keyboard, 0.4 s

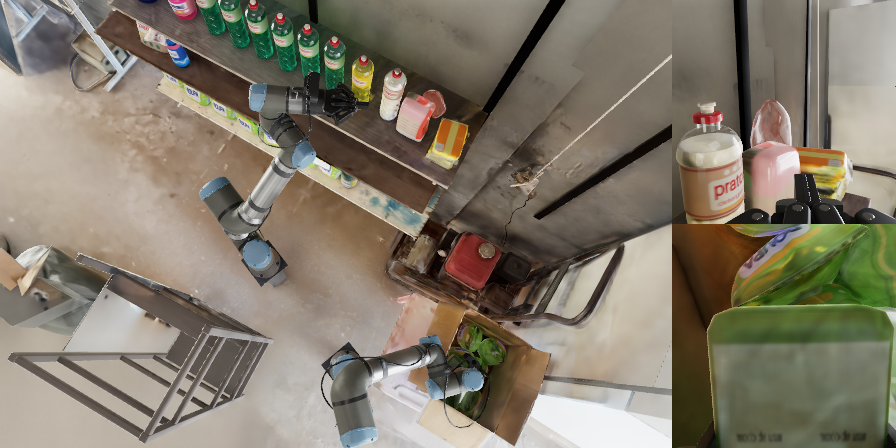R 478 1982 -113, 0 100 0, 71 0 -71, 88. L 81 1145 663, 100 6 -6, -6 0 -100, 0. Camera 2099, 0 96 26, 100 0 0

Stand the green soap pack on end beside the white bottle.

R> f1
